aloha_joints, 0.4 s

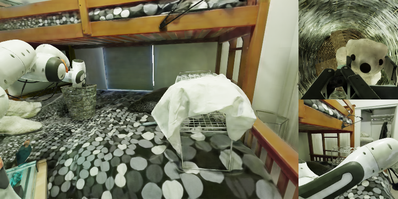R joints 57 65 11 -49 4 139 129, 372 817 191, -1 47 -88, 95 28 14, 51. Camera 226 -500 514, 50 81 -29, 84 -54 -4
[1.001, 1.139, 0.197, -0.857, 0.062, 2.428, 2.244, 0.61]

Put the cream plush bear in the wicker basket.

[1.000, 1.140, 0.197, -0.856, 0.061, 2.427, 2.244, 0.22]
